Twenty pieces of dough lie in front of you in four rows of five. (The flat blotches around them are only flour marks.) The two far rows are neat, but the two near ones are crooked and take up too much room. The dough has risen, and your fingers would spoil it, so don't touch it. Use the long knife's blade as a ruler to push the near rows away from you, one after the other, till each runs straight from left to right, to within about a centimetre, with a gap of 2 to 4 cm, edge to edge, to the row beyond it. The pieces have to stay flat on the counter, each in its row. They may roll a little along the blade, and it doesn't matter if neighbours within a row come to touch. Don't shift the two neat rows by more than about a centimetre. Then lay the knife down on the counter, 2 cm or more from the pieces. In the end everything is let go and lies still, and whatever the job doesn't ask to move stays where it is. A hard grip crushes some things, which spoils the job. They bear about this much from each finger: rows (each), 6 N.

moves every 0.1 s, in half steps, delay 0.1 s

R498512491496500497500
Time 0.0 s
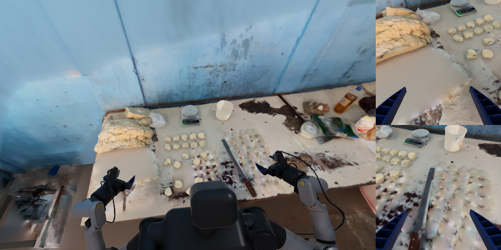C552 R605741369463557574590500544102e626719255 L400744352525555579595502469102e400741245

R493522484491502496500
R485540471483504495491
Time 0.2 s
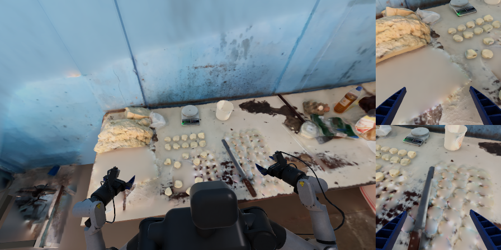C552 R605743368465558573590500543102e626718254 L400744352525555579595502469102e400741245

R481554460480504490491
R484544466483502491495
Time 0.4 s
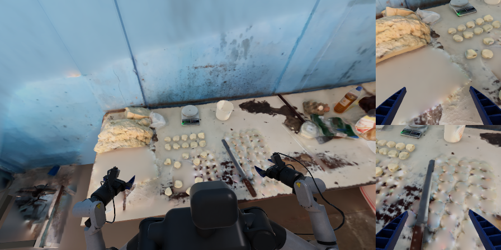C552 R604747365468564570591501541097e626716253 L400744352525555579595502469102e400741245

R482546466481502492494
R483554460477504491495
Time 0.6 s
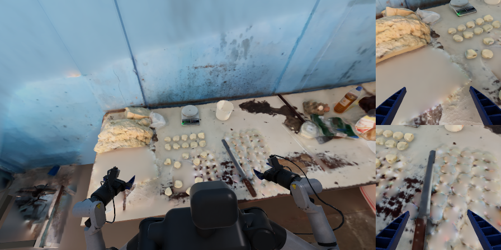C552 R602751361471569566592500540093e626715251 L400744352525555579595502469102e400741245

R481550462479502492500
R481550462479502492495
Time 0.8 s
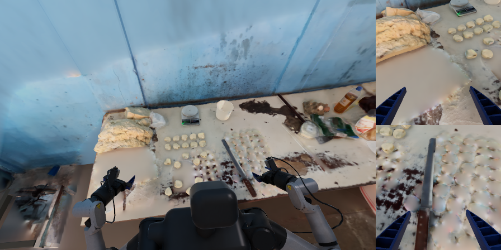C552 R601757358474575561592501538090e626712251 L400744352525555579595502469102e400741245

R480556457478502490495
R481552460480500490500
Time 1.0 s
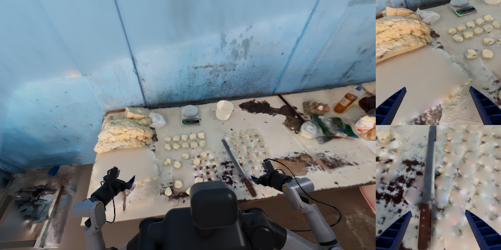C552 R599762354478580556593500537087e627710252 L400744352525555579595502469102e400741245

R482542466483500493500
R487536473485502495500
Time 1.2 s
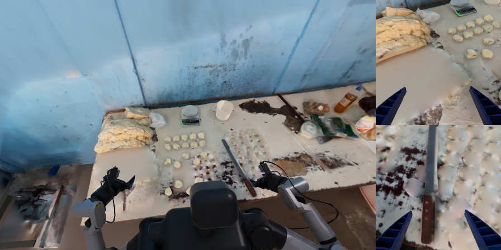C552 R598767350481584551593500536085e628708253 L400744352525555579595502469102e400741245

R488532475487502495500
R490526480491500496500
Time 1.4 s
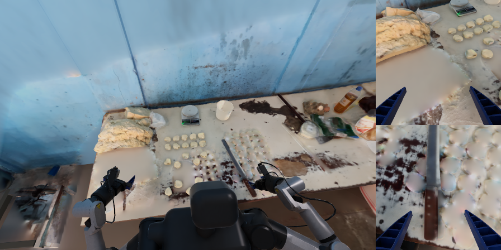C552 R596770348483587547594500535085e628707254 L400744352525555579595502469102e400741245

R491520482493500497500
R494516487492500498500
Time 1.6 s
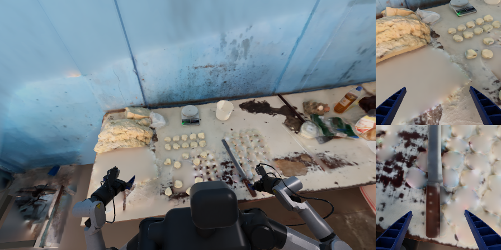C552 R596772346484588544594499535085e629706255 L400744352525555579595502469102e400741245

R494512489494500499500
R498510491496502497500
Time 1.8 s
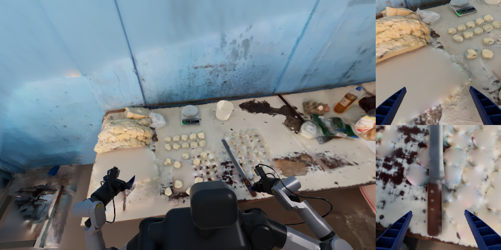C552 R595774345485589542594500535085e629705255 L400744352525555579595502469102e400741245

R496510491496500497500
R496510491494500499500
